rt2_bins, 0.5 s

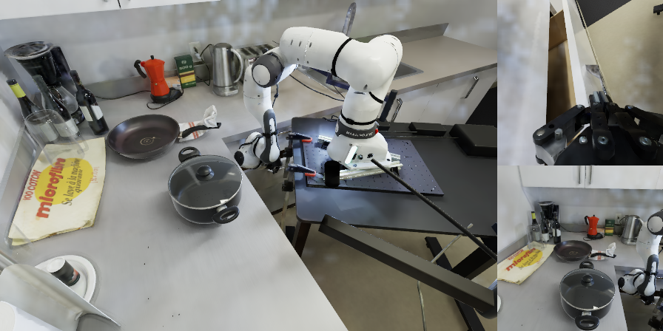R 208 -308 185, -62 -55 -56, -30 82 -49, 5. Camera 303 745 1136, 6 -73 -68, -100 -8 0

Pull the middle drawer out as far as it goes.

0 175 125 127 124 83 168 247
